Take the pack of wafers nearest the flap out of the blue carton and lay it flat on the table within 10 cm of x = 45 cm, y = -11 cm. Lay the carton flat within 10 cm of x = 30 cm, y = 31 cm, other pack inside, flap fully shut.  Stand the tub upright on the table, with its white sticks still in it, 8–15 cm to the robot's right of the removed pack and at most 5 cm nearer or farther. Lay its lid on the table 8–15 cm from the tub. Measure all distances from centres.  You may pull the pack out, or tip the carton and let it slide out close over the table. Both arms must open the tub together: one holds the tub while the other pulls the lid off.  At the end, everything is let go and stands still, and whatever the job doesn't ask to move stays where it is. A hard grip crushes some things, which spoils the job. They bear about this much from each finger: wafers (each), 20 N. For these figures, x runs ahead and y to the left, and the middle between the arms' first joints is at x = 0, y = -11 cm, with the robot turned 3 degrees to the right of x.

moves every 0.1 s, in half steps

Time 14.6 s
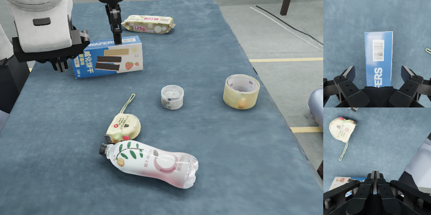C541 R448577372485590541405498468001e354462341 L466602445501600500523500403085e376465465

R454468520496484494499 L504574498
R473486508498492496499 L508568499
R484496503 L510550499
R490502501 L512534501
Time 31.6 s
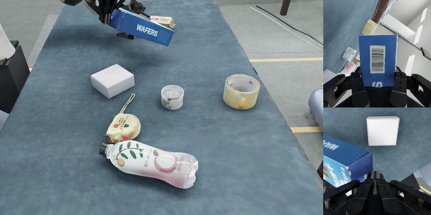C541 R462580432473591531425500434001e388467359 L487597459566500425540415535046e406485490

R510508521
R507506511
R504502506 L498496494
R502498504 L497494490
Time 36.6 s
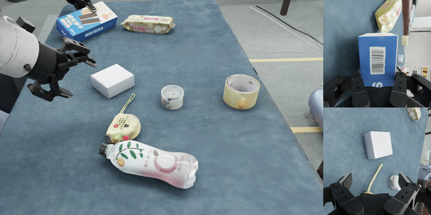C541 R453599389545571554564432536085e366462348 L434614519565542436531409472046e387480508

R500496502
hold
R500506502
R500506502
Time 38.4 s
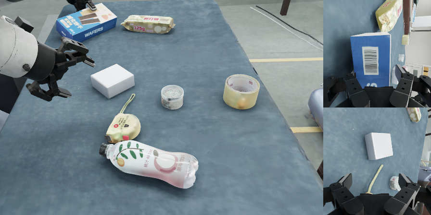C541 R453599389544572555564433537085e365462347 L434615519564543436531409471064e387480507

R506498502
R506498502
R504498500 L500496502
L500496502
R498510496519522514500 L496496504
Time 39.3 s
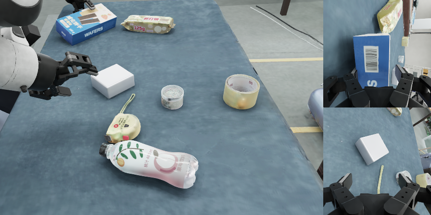C541 R453601390546564562579439505085e371462347 L432614520565542437532409472064e386480508

R489542481577568542500 L441498533
R491540483577568542500 L441478533500506500514
R493540481577568542500 L445458532500508500514
R495542484571564540500 L458418529500510500514
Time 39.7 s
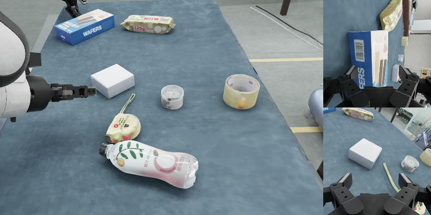C541 R452608388555547569583471453085e385466348 L424612525566542438532409472077e383478509

R495544484563558535500 L468380526502508500500
R497550486548546526500 L494372498506518494500
R497554486535536519500 L515378469513526491500
R499558486521524512500 L545416413522544482500
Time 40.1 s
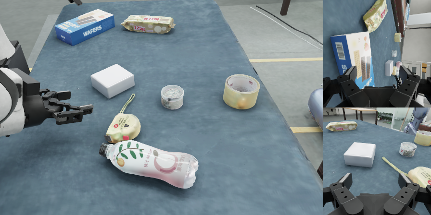C541 R450615387563539568574496433085e400472350 L424596527563541434524409467078e375472501

R505558488511516507500 L568454371530560476500
R513548489506512502500 L587486340536572473500
R517536491502510498500 L592508333542578471500
R517520493500508496500 L593512337543578469500
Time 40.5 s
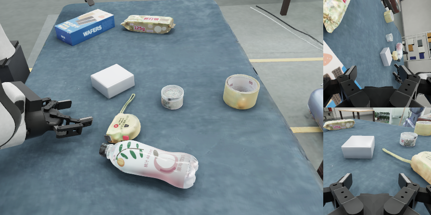C541 R449622387563538568572502431085e411478351 L438592504545543422496414450078e374468492

R515508493498508496500 L594510347543576465500
R513498493498508494500 L598506355543572463500
R513494493498508494500 L603502362543570461500
R513492493498508494500 L607500366541570459500
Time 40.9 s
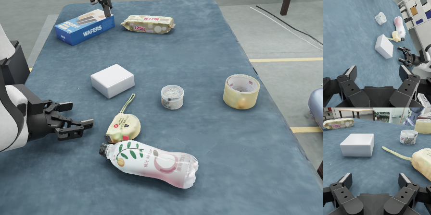C541 R450624387563538567572502431085e413480351 L452594479522553418461428443078e379467484

R511492493496506494500 L609502368539568459500
R506494494498504496500 L608506372537568461500
R502494498 L608512376537566461500
R500494502 L608524380535566463500
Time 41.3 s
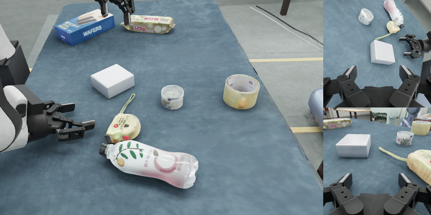C541 R451623386566538565571500429085e413480351 L467593456507565424430449450078e383468476

R498494504 L605536386537568467500
R498496504 L605546390537568469500
R496496502 L609550392535568469500
R498496500 L613552393535566469500
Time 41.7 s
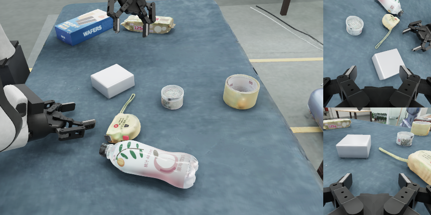C541 R451623386566537565571500429085e413480350 L479596437496577436410470470078e391471470

R498496500e497496488 L615552391533566468500
R498496500e497496488 L617550389533566468500
R498496498 L619548387533564466500
R498498496 L619546389531562468500
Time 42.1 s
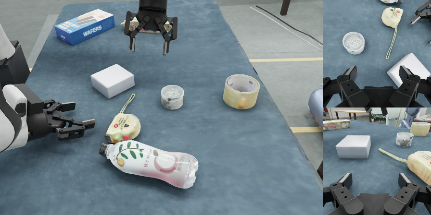C541 R451623386566537565570500429085e413480349 L492601420490587452401487498078e402478463

L617542389529560468500
R496498502 L601536412522546476500
R498498502 L587530435518534479500
L565522469511520487500
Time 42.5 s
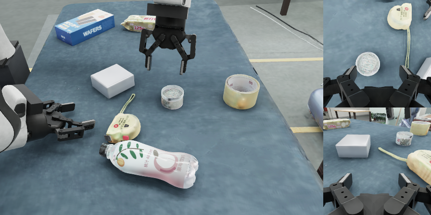C541 R451623386566537565570500429085e413480349 L501605406490592463402497519078e410486456

R500496502 L549514494509510491500
R500496502 L536506507506504494500
R500496502 L529502508506502494500
L526502506504502494500
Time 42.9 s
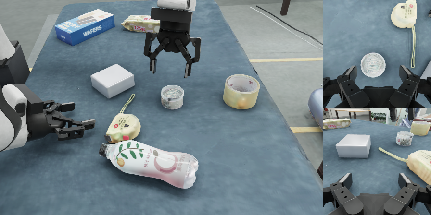C541 R451623386566538565570500429085e413480349 L504607404490593465403498523078e412488454

L524502506504502494500
L522502504
L516504501
L510506501
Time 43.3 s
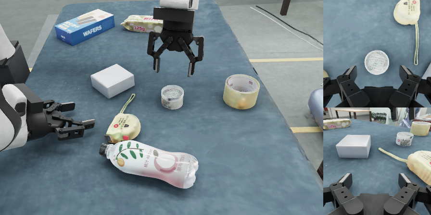C541 R451623386566538565570500429085e412480349 L507607405492594467403500524078e412489454

L504504498
hold
hold
L498496498
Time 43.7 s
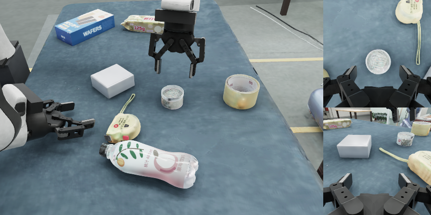C541 R451623386566538565571500429085e412480349 L508607405492594467403500523078e413490454

L498496498
L498496498
hold
hold
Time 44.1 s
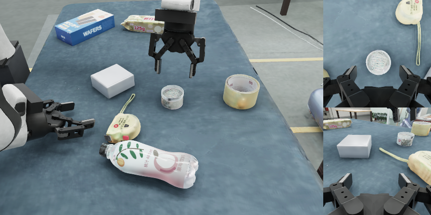C541 R451623386566538565571500429085e412480349 L508607405492594467403500523078e413490454

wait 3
L498506500
L496514496
L495532490
L493550483
L493562481
L493566481
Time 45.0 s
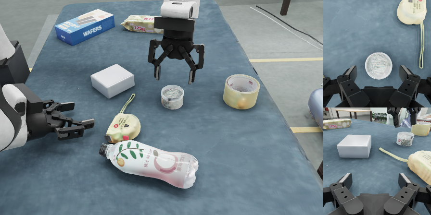C541 R451623386566538565571500429085e412480349 L507612403492594466403500523078e415492454

L495552486
L497536490
L501520492
L502508494
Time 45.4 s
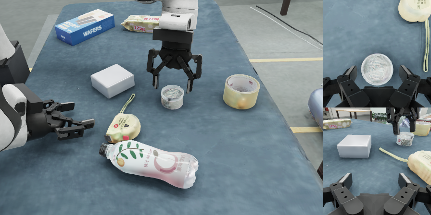C541 R451623386566538565571500429085e412480349 L506617402492594466403500523078e417494453

L502504494
L502506494
L502506494
L502506494
L502506496
L502506498
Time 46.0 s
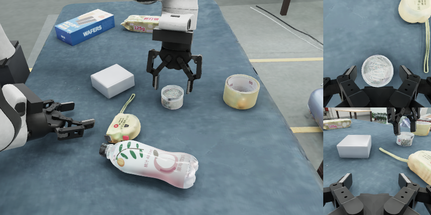C541 R451623386566538565571500429085e412480349 L506617401492594467403500523078e417494453

L504506500
L504504502
L504502502
hold
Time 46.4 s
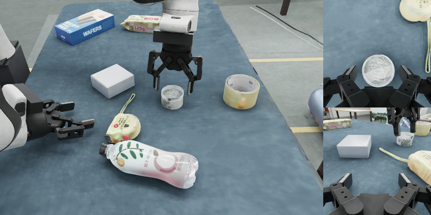C541 R451623386566538565571500429085e412480349 L507618401492594467403500523078e417495452

hold
hold
hold
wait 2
L498498500500500502460
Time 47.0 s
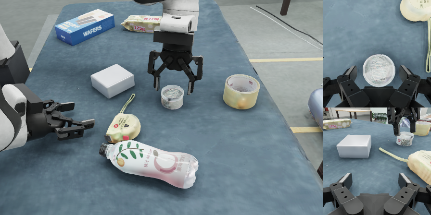C541 R451623386566538565571500429085e412480349 L507618401493594467403500523078e417495452

L498498500500500502460
L498498500500500502460
L496498498500500502460
L496500500500500502460
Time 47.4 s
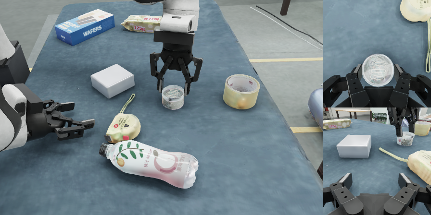C541 R451623386566538565571500429085e412480349 L507618401492594467403500523057e417495452

L498500500500500500460
L498500500500500500460
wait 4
L500480500
L500460500
L492426499500504500490
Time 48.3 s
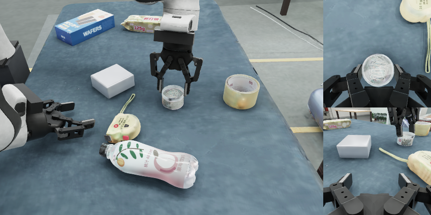C541 R451623386566538565571500429085e412480349 L507617401492594467403500523057e416494452

L482394499500506500490
L440396495500518500490
L400410492502530500490
L350444488502546498490
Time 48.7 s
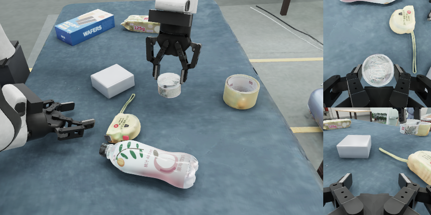C541 R451623386566538565571500429085e412480349 L502605398488593466405500532057e411488453

L312470487504556498490
L296488490504560496490
L294492494506562496490
L323502502504554494490
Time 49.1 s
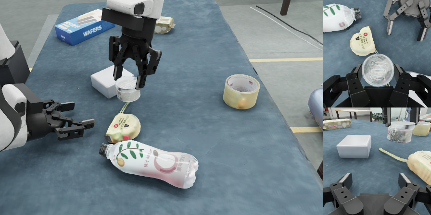C541 R451623386566538565571500429085e412480349 L475604392477592470418498558057e401479453

L355510509505546492490
L404528516505532490490
L440542519505522490490
L470554520505512492490
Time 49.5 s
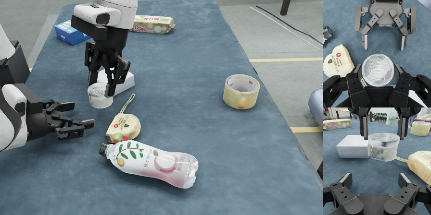C541 R451623386566538565571500429085e412480349 L460608391474593474428499569057e396476452

L485560517505508492490
L493556511502508494490
L497552508502508494490
L498538504502506496490
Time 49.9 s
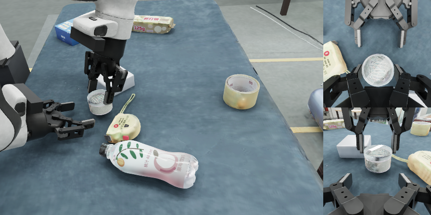C541 R451623386566538565571500429085e412480349 L459615393474593474428499570057e398478452

L500528502502506496490
L500514502502506494490
L502508500502506494490
L502504500502506494490
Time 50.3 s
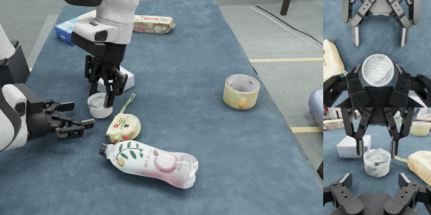C541 R451623386566538565571500429085e412480349 L459618393474593475428499569057e400479451

L502504500502506494490
L502504502502506494490
L502504502502506494490
L500504502502506496490
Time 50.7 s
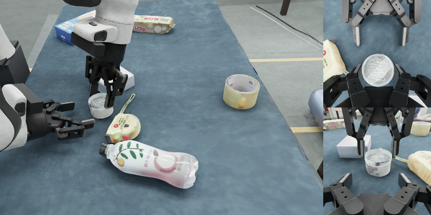C541 R451623386566538565571500429085e412480349 L459618393475594475429500570057e400479451

L498504504
L498504504
L498504506
L500502506
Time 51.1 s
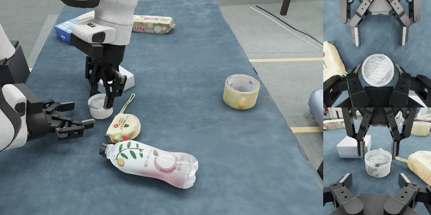C541 R451623386566538565571500429085e412480349 L459618393476594476430500572057e400479451

L500500504
L500500504
hold
hold
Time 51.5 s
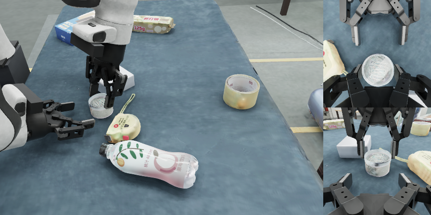C541 R451623386566538565571500429085e412480349 L459618393476594476430500572057e400479452

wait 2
R508500505
R513502511
R530504522
R543506534
R549510540
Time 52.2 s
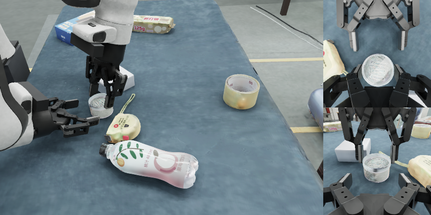C541 R454622388565536567571500430085e412480350 L459618393476594476430500571057e400479452

R549518540
R537522533496504504500
R526524524496506504500
R515526513496506504500
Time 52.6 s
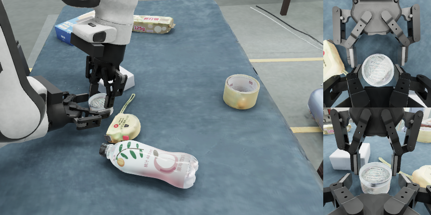C541 R459621393565535568572500431085e412480352 L459618393476594476430500571057e400479452

R508528505496506506500
R506528502496506506500
R504528500496506506500
R506528502496506504500
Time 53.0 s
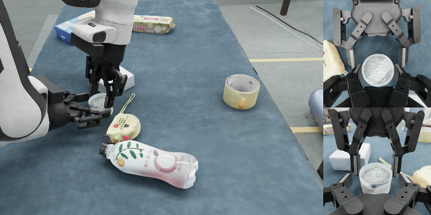C541 R460621393565535568572500431085e412480352 L459618393476594476430500571057e400479452

R506528502496506504500
R504524502496506504500
R504520502
R502512500
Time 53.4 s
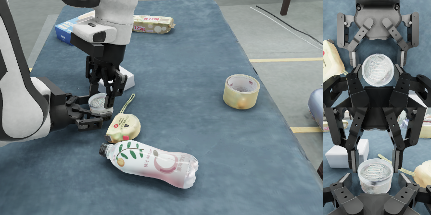C541 R460624394566537565570501429085e414481353 L459618393476594476430500571057e400479452

R502504498
hold
R500496498
R500496498
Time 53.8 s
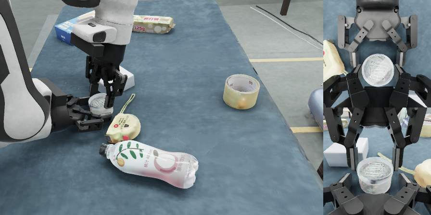C541 R460625394566538565570500429085e415482353 L459618393476594476430500571057e400479452

R498496498
R498496498
R498496498
R498496498
R498496498
R498496498
R498496498
R498496498
R498496498
R498496498
R498496498
R498496498
R498496498
R498496498
R500496498
R500496498500500500460
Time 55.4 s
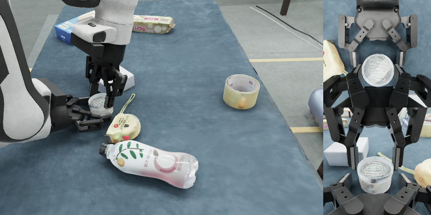C541 R460625394566538565570500429084e415482353 L459618393476594476430500571057e400479452

R500494500500500500460
R500494500500500500460
R500496500500500500460
R502498500500500500460
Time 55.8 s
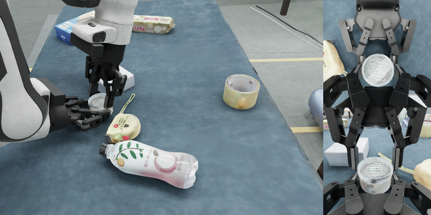C541 R460625394566538565570500429052e414481353 L459618393475594476430500571057e400479452

R504498500500500500460
R504498500500500500460
R504498500
R504498500
R504498500
R504498500
R504498500 L500496500
R504498500 L500492500
R504498500 L500482500
R504498500 L500474500
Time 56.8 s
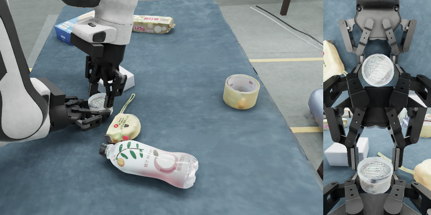C541 R460625393566538565570500429052e414481353 L459618393475594476430500571057e400479452

L500464500
L500456502
L498444500
L498434500
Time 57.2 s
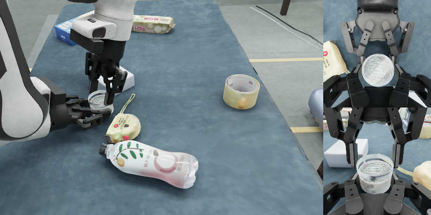C541 R460624394566538565570499429052e413481353 L459615393475594477430499571057e398477452

R498504500 L496434500
R498504502 L504438500
R496506502e507504491 L508452499
R496506502e507504491 L510466499
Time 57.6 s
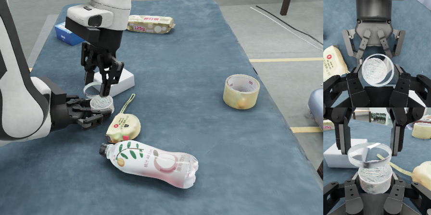C541 R461624393566538565570499429052e413481353 L458609394474594477430498572057e394475453

R496504502 L510478497
R496504504 L512482497
R496504504 L512484497
R496504504 L512484497
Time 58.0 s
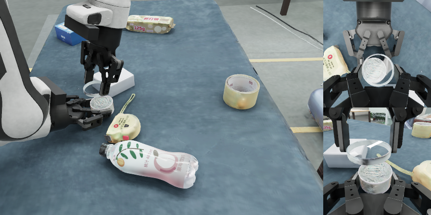C541 R461624393566538564570500428052e414481352 L458608394474594477430498572057e394474453

R498504502 L512486497
R498504502 L508490497
R498504500 L506494496
R498504500 L502498496
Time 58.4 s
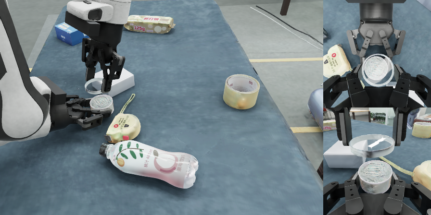C541 R461624394566538565570500428052e414481352 L459606394476594477430500571057e393474454

R498504500 L500502496
R498504500 L500502496
R498504500 L500504496
R498504500 L500504496
